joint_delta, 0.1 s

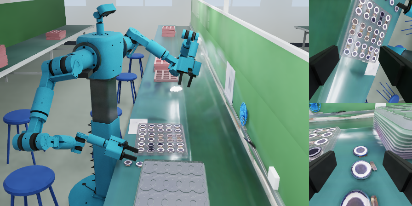R joints 104 -45 -6 109 -68 -67 -65, 329 -295 60, 90 26 -35, 26 -96 -6, 69. L joints -146 -81 133 -102 -73 113 -25, 460 189 324, -13 -37 -92, -74 -58 34, 58. Camera 938 -1680 900, -32 88 -34, 94 34 0

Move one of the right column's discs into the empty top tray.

R546452498501593456492499 L504497502499503496502499
